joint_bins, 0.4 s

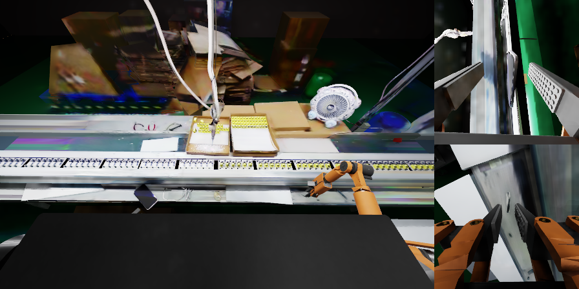R joints 113 -58 -89 -65 29 91 -85, 372 -556 42, 0 1 -100, 95 -32 0, 21. L joints -81 -68 150 -2 152 98 -102, 267 433 13, 82 -54 -16, -13 9 -99, 68. Torso joints 26. Base. Camera 55 -2 925, 61 0 -79, 0 -100 1

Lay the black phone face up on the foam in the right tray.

129 127 127 132 127 126 127 72 126 127 130 128 127 127 128 247 128 128 128 128
